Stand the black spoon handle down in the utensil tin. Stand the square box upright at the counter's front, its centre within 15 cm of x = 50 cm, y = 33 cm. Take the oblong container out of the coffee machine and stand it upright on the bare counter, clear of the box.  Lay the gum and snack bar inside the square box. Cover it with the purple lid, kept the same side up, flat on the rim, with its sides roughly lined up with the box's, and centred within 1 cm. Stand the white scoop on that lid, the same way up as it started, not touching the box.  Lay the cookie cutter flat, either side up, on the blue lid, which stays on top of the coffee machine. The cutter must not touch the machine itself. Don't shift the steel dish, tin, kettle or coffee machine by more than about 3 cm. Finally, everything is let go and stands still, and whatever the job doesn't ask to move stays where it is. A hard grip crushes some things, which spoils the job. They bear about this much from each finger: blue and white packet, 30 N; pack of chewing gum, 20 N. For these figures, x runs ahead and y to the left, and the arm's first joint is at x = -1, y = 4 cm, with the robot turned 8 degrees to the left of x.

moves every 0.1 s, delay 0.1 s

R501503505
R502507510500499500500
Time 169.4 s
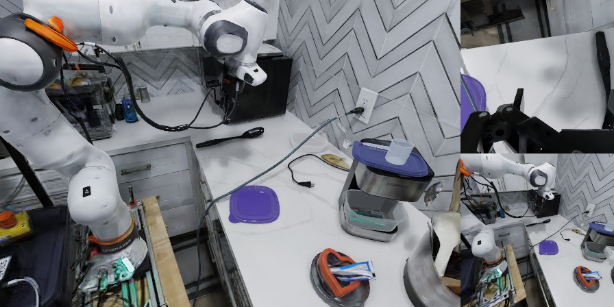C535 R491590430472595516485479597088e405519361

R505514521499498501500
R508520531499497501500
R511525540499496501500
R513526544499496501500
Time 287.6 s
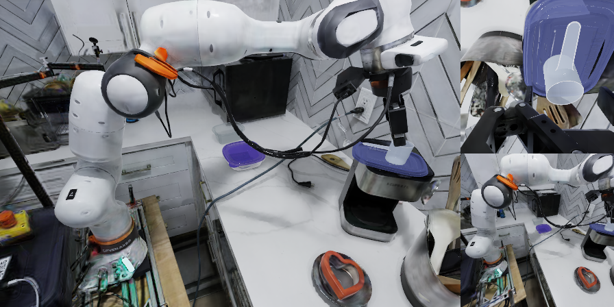C535 R598572362537591482541501591070e454535366

R502502501
hold
hold
hold
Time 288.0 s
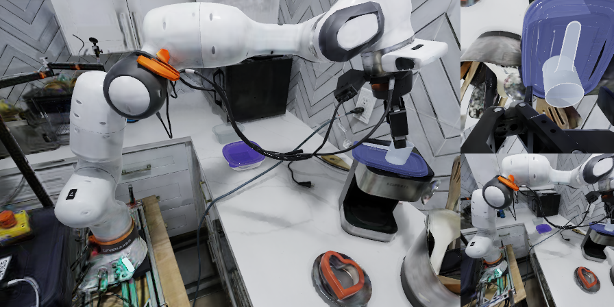C535 R598573362537591482541501591070e455535366

R501505500
R501509499
R502513498
R503516498
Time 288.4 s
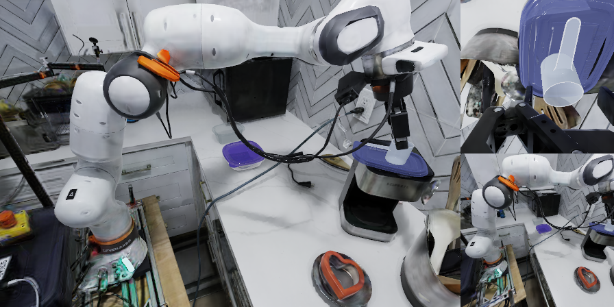C535 R600574362539590482540500591070e455535366

R504515498
R504514498
R505513498
R505512498
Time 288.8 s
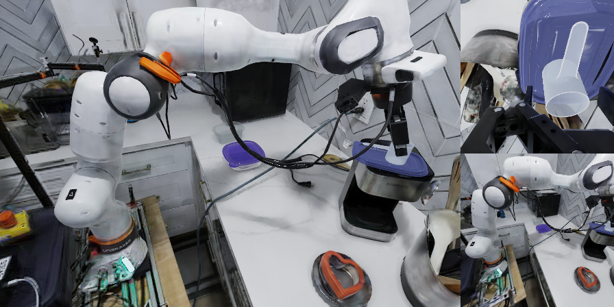C535 R601578361539590482540501591070e455536366

R504509499
R503506500
R502503501
hold
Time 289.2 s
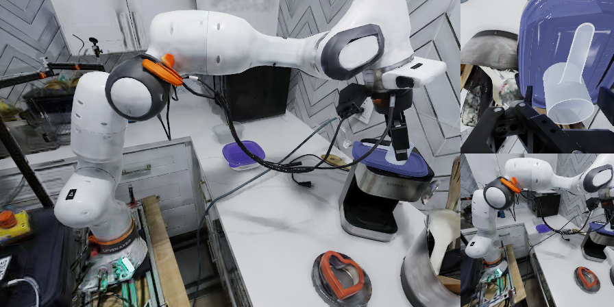C535 R601581361539590482540501591070e456536366

hold
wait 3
R500500500500499500460
R500500500500499500460
R500500499500499500460
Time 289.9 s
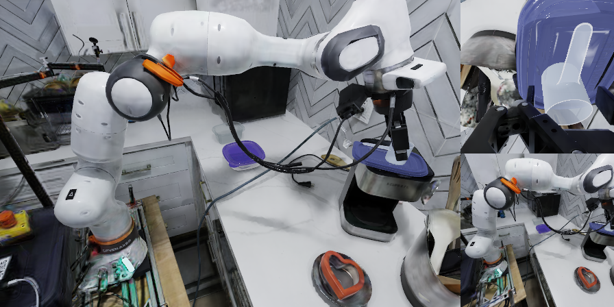C535 R602581361539590483540500592062e456536366

R500500499500499501460
R500500499500500500460
R499500499500500501460
R499500499500500500460
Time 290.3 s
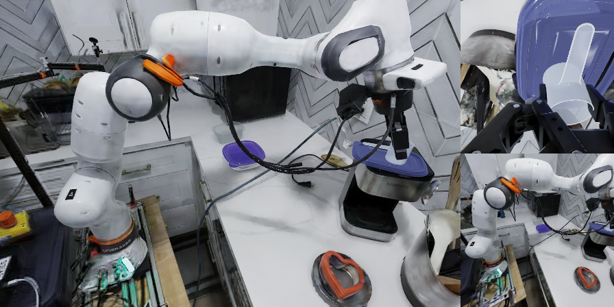C535 R602581361539590483539500592045e456536366

R499500499500500500460
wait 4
R499496500
R499493500
R499485500
R499477500
R499475501
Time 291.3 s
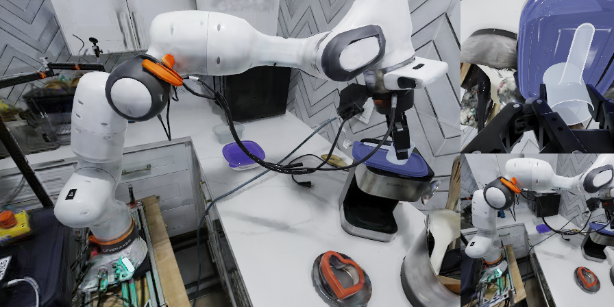C535 R602580360540590483539500592044e456536366

R499476501
R499484501
R500490501
R500495501
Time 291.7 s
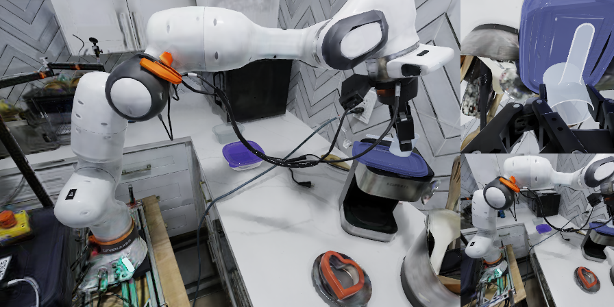C535 R602575361540590484539499592044e456536366

R500497500
R501497500
R501497500
R502497501
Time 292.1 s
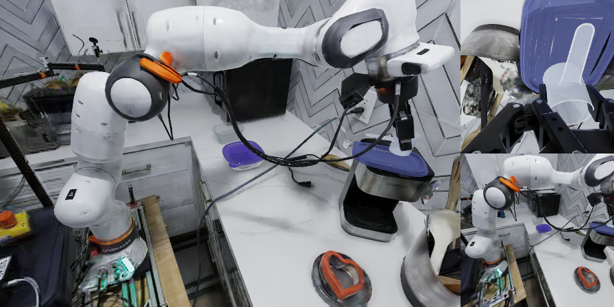C535 R601574361540590484539500592044e456536366

R502498501
R502499501
R502500500
hold
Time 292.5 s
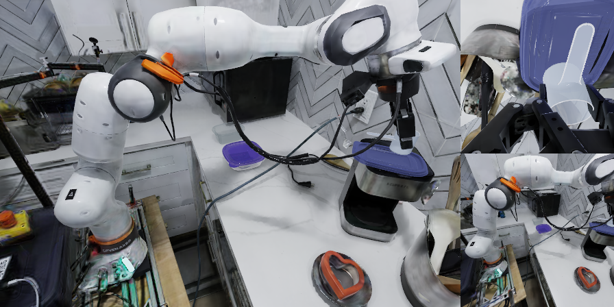C535 R602573361539590483539500592044e457537366

hold
hold
hold
hold
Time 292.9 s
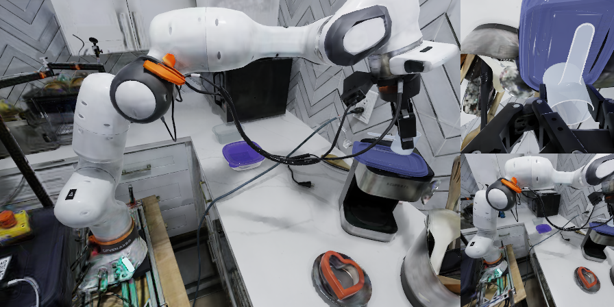C535 R602573361539590483539500592044e457537366

R493499502
R488499504
R475498507
R462497511
R451497516
R444497518
R442500520
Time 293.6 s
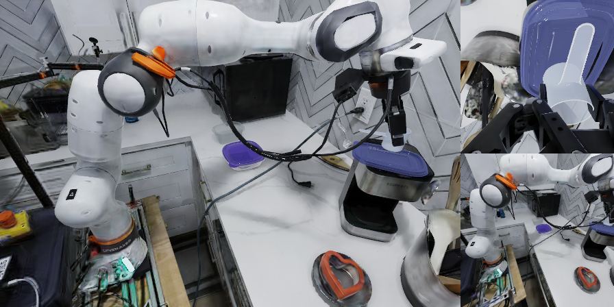C535 R596572363538591485538500593044e451533366

R441504521
R443508523
R444511524499502498490
R446513525499502498490
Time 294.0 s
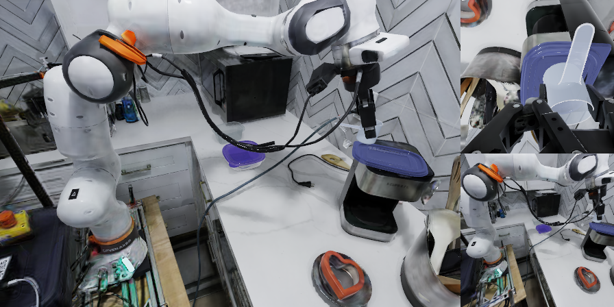C535 R583571370538591485538500593044e439526366

R448513526499502497490
R450514526499502497490
R450514526500502497490
R451515526500502497490
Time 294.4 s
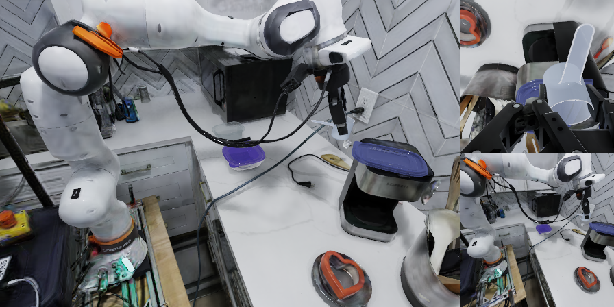C535 R571574378537592485538500593044e428522365

R453515526500502496490
R454517527499502496490
R456519528499502496490
R457521528499502496490
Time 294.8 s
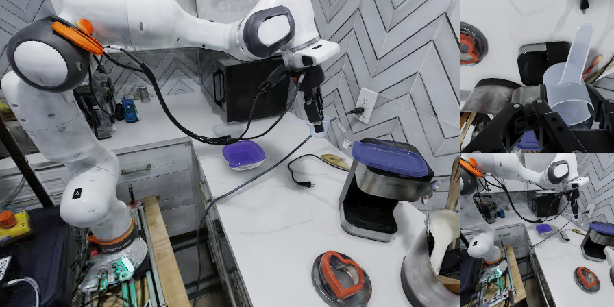C535 R560577387537592485538499592044e419520364

R459522528500502496490
R462524528500502496490
R464525528500502496490
R467525525499502495490
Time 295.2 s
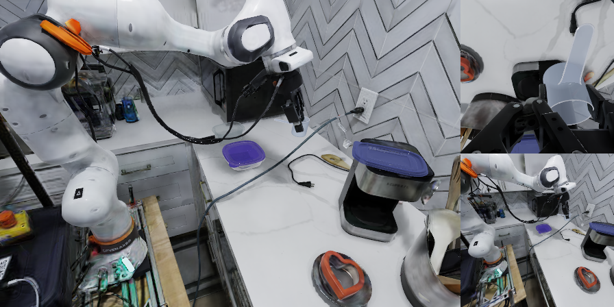C535 R550582397537592486538499592044e412520364

R470524523499502495490
R476520517500502495490
R481515511500501496490
R482516512500501496490
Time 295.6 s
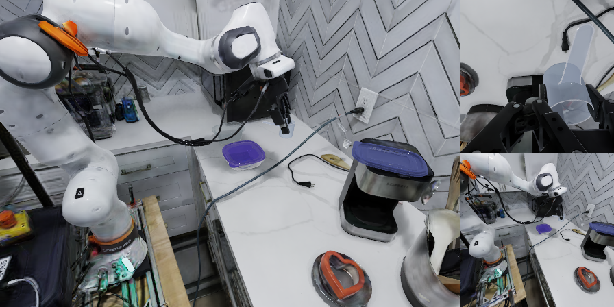C535 R543588404537592486539499592044e409519364

R480519516500501496490
R476524524500502496490
R473528529500502496490
R471529531500501496490
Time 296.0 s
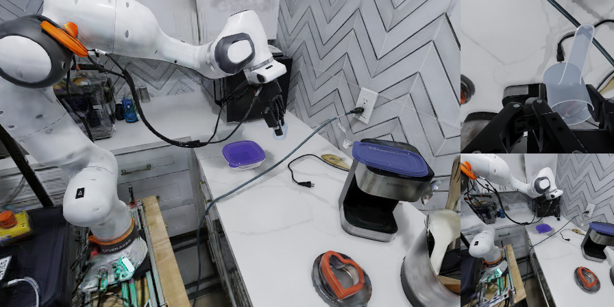C535 R539593410537592486539498592044e407519364

R471529530500501495490
R472529529500501495490
R472529528500502495490
R472529529500501496490
